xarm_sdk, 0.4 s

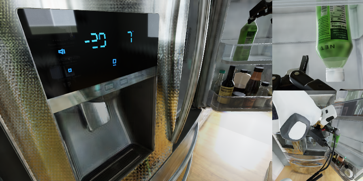R 373 -274 496, 55 -61 -57, 75 67 1, 88. Camera 265 552 498, 66 -62 -43, -69 -72 -3
arm.set_servo_cartesian([373.5, -274.2, 495.8, 179.1, 55.1, 131.1])
arm.set_gripper_position(850)

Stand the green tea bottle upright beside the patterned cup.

arm.set_servo_cartesian([406.6, -315.0, 455.7, 180.3, 54.9, 132.4])
arm.set_gripper_position(848)
